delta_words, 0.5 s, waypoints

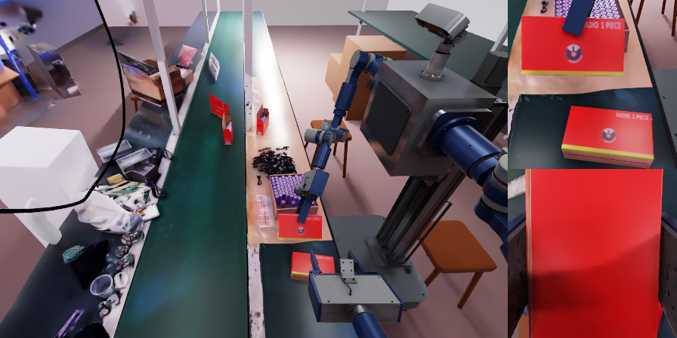R 161 711 546, -37 62 -69, -7 73 68, 44. L 194 579 323, 0 45 89, 100 1 0, 86. Camera 887, 0 66 75, 100 0 0

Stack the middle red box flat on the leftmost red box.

R right 51 down 54 near 91 tipnear 8 cw 8 tipright 4 close 3 L right 0 tipaway 0
